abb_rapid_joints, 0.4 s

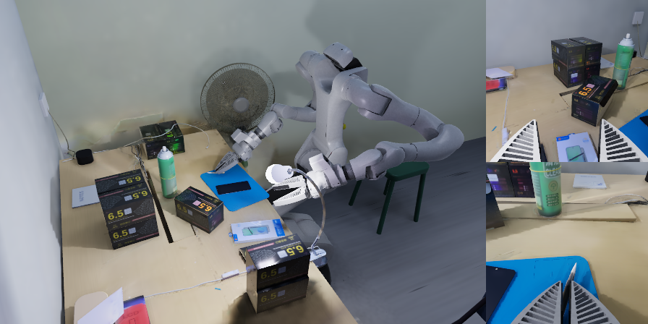R joints -117 -11 -12 -148 15 -58 -20, 455 -145 27, 82 7 -58, 9 -100 1, 8. L joints 152 24 -60 -153 -54 32 -24, 375 315 213, 85 -33 -41, -37 -93 0, 75. Camera 841 1251 1062, -28 -78 -56, -94 34 0
T_ROB_R: MoveAbsJ [-117.1,-11.0,-11.9,-148.2,15.0,-58.0,-20.3], vmax, fine, tool0;
T_ROB_R: g_MoveTo 8.5;
T_ROB_L: MoveAbsJ [152.5,24.3,-60.4,-153.4,-53.6,31.6,-24.2], vmax, fine, tool0;
T_ROB_L: g_MoveTo 74.9;

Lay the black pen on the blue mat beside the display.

T_ROB_R: MoveAbsJ [-117.0,-10.9,-11.5,-148.3,15.8,-59.5,-19.7], vmax, fine, tool0;
T_ROB_R: g_MoveTo 3.3;
T_ROB_L: g_MoveTo 76.0;
